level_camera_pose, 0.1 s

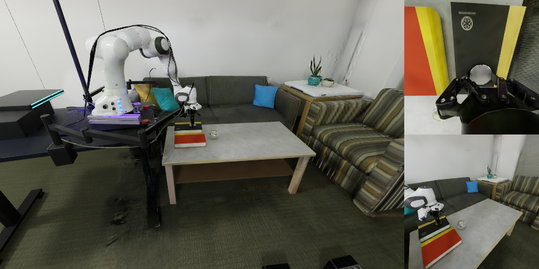R -86 689 1370, 0 100 0, -9 0 100, 64. Camera 744, 0 50 87, 100 0 0
R479672592500600500491500600064

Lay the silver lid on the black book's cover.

R478672592500600500491500600024
